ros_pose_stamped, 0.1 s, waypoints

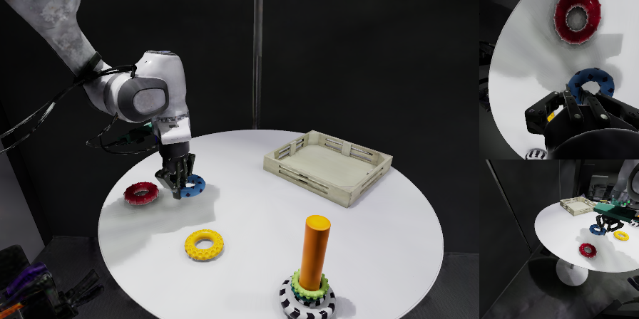R 540 110 61, -2 -3 -100, 94 33 -3, 21. Camera 187 -481 528, 61 63 -48, 72 -69 -1
pose: {position: {x: 0.5396, y: 0.1105, z: 0.0611}, orientation: {x: 0.578, y: 0.816, z: -0.020, w: 0.001}}
gripper: {position: 0.0208}

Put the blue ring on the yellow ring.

pose: {position: {x: 0.5165, y: 0.0752, z: 0.0725}, orientation: {x: 0.574, y: 0.819, z: -0.003, w: 0.000}}
gripper: {position: 0.0000}
